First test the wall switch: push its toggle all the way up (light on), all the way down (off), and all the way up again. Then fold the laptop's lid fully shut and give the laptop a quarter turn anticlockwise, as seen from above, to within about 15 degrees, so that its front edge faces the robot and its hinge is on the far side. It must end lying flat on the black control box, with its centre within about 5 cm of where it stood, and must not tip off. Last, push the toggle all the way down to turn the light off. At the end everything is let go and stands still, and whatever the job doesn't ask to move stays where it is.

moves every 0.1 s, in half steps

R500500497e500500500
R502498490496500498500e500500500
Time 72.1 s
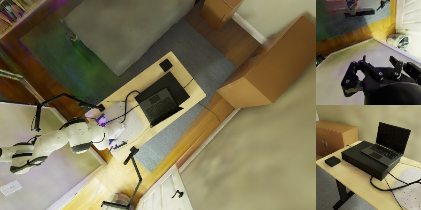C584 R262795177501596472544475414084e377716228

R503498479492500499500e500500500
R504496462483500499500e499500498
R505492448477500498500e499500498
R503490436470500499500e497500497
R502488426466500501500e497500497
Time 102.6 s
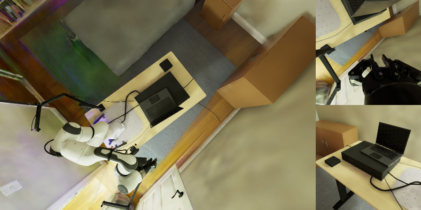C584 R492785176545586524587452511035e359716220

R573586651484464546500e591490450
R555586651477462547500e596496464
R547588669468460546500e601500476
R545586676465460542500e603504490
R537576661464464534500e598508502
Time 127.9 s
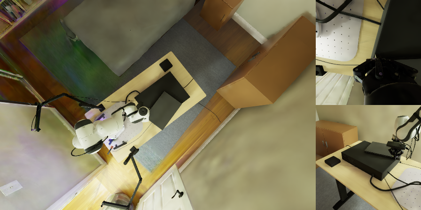C584 R468860266499600501566500575000e391718225

R517480464497494497500
R512480468497494497500
R510480472
R510478472
R510478472
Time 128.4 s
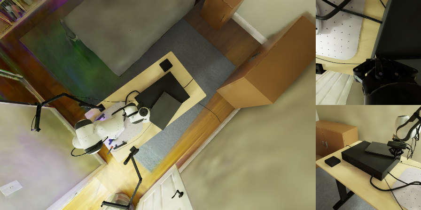C584 R469860265499600501565500576000e391718225

R510476472
R500500500500500500500
hold
R498500501
R497498503
R496496501
R496496501
R496496501
R496496501
R496496501
R496496501
R496496501
R496496501
R496496501
R496496501
R496496501
R496496501
R496496501
R484460512
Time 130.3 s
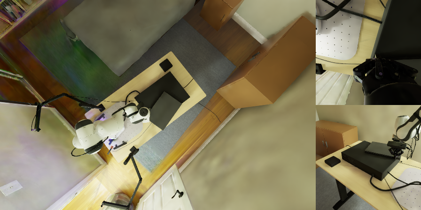C584 R469860265499600501565500576000e390718225

R470426521
R496418520503498497500
R523424517505496496500
R540444516506494498500
R557472517508494501500
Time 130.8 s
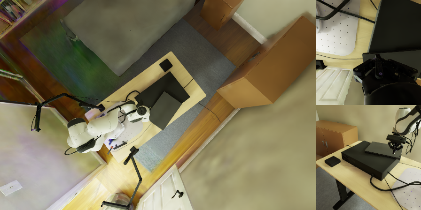C584 R474847268507600502565494576000e381716227

R571494515510494505500
R584508514511494506500
R594516516511494506500
R599522520512494505500
R603526521511492504500
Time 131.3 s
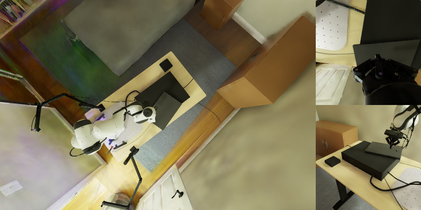C584 R489843268510599507565488575000e390718224

R605526523511492504500
R606528524511492501500
R608528523511494501500
R606530521510494499500
R606530521510492499500
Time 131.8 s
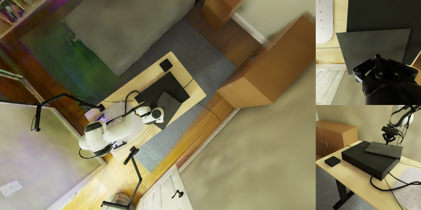C584 R508842270513598512564482575000e404722220

R606532521510492499500
R608532523510492499500
R608534523508492501500
R606536521508492501500
R605540523508492501500
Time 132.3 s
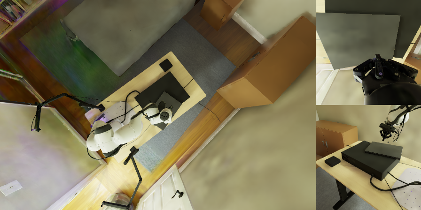C584 R527841271518597519562474574000e417729217

R602542523507492502500
R602544523504492502500
R600544524504492502500
R599544522504492502500
R599546522504492502500
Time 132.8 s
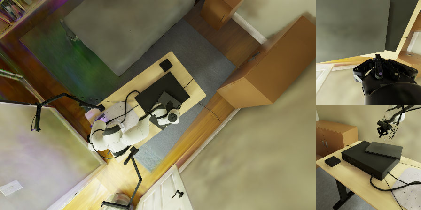C584 R546840273523594524560467573000e428739216

R599548520503492503500
R601550521503492503500
R601552521501492504500
R572578519500492506500
R544602517498492507500
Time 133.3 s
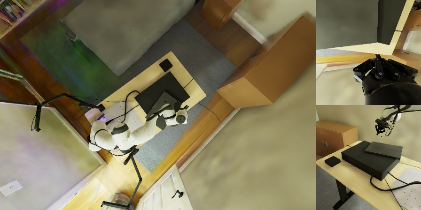C584 R563840274525592528558462572000e438751217

R516616515497492508500
R500616516494492508500
R490600519494494505500e523544530
R486584523495494504500
R481572527495494504500
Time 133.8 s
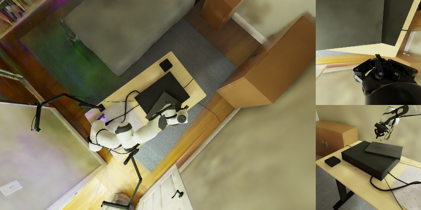C584 R564851275524593528558463572000e442757218

R475566527495494504500
R473562524497496505500
R469562522497496505500
R469560519497496505500
R468558518497498505500
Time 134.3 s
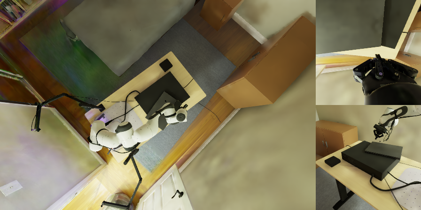C584 R563853278524593528557463573000e442757219

R466554519497498505500
R463550519497498505500
R465548515497498505500
R467546510495498507500
R470544508495500507500
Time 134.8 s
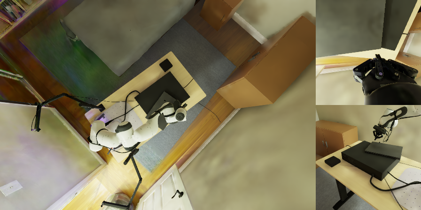C584 R562854280524593529557462573000e442757220

R471542507495500507500
R471542507495500507500
R470542505495500507500
R476536505497500505500
R483522504
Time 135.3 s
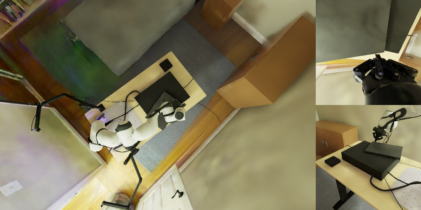C584 R559859281522594527557465574000e442757221

R491510502
R497502500
hold
hold
R489504512
R480508523500496500500
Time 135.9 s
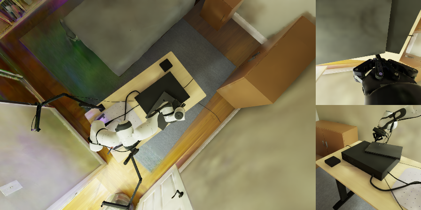C584 R559859281522594527558465574000e442757222

R475508527
R471508531
R468510536500494503500
R463510540500492506500
R462510544500490506500
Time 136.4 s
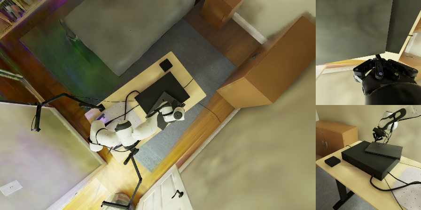C584 R559859281524593527557464574000e441756222

R458512550501488507500
R455512552499488508500
R454514556499486508500
R451514559499484508500
R448516562498484510500
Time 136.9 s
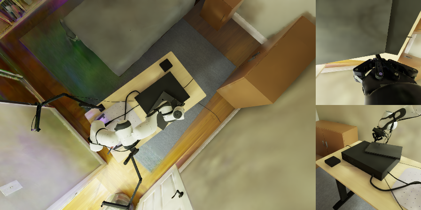C584 R558858283524593527555464575000e441756223

R448520562498482510500
R445520561498482510500
R442520564499480511500e499502511
R439520567498480513500
R437518565498482513500
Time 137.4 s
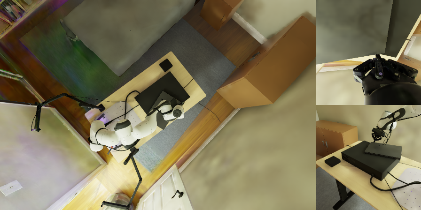C584 R557858285524593527552465578000e441755224

R435518565498480513500e499498508
R433516569498480513500
R432520568498480513500
R433520561498482513500
R437522555496482514500
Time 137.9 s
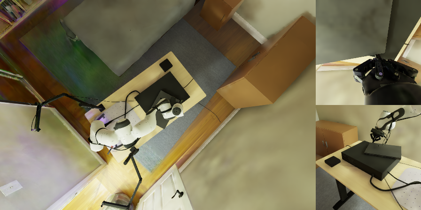C584 R554858289522594527548466580000e440755225

R435520554496482514500
R433520553496482514500
R433524553496480514500
R433524553496480514500
R433524551496482514500
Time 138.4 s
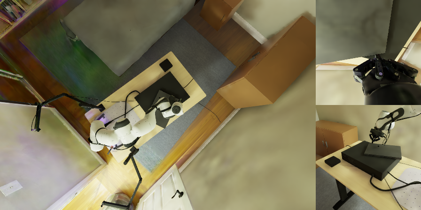C584 R552858292521594526545467583000e440755226

R431522549496482514500
R430524550495482515500
R429522549495482515500
R427524550495482515500
R429524549495482515500
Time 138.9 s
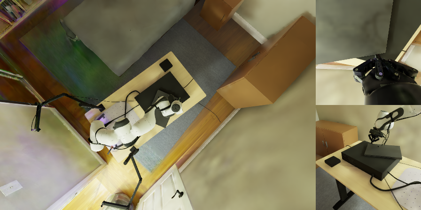C584 R550858295519595526542468585000e440754227

R427522547495480515500
R427522547495480515500
R426522546495482515500
R427524545495482515500
R426526543495482515500e503504495
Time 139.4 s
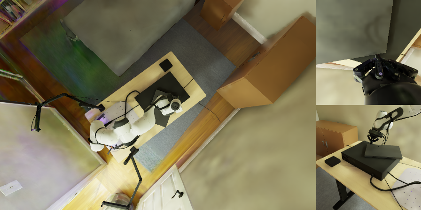C584 R547858298517595525537470588000e439754228

R428524542495482515500e503504495
R426524540495482515500
R428522536495484515500
R430522535495484515500
R430520532495484515500
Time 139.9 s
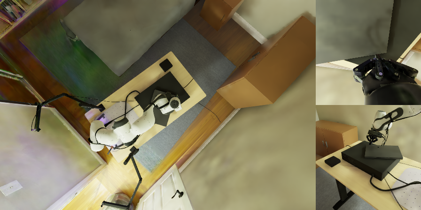C584 R545858300515596524534472590000e439754228

R427518535495482515500
R421518537493482517500e499498496
R419516538493482517500e498496494
R422516536493484517500
R419518538492482515500e499498493
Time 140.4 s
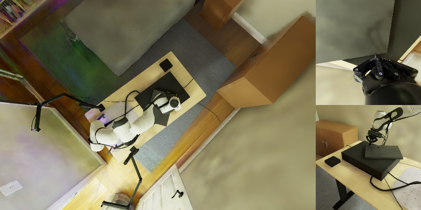C584 R543858302514596524530473591000e439753229

R414516541492480515500e499498493
R421518534493484517500
R434522525495490515500
R445522516496492514500
R450522512496494514500
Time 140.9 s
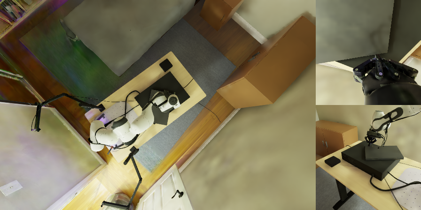C584 R539858305512597523526475593000e438753229

R500500500500500500500
hold
hold
hold
hold
Re500500503
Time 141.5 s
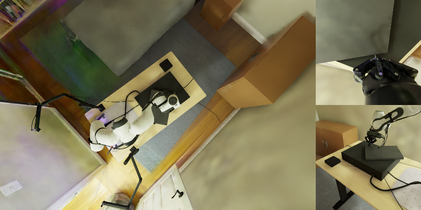C584 R538858305512597522526475593000e439753229

Re500500506
R501502504
R501502504
R501502504
R501502504
R501502504
R499512511504492507500
